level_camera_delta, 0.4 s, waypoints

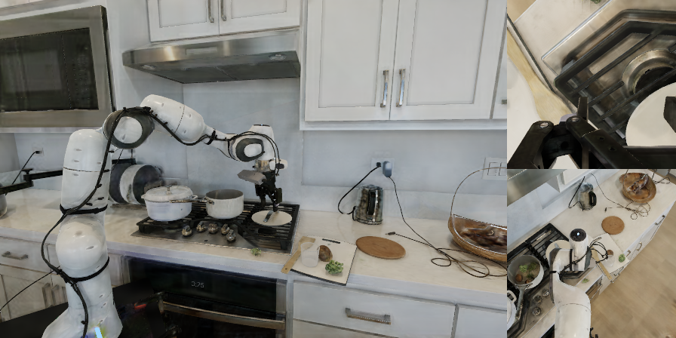R 64 343 985, 9 99 9, -61 -2 80, 70. Camera 515, 0 18 98, 100 1 0

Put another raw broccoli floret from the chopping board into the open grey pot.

R626530387497539509501
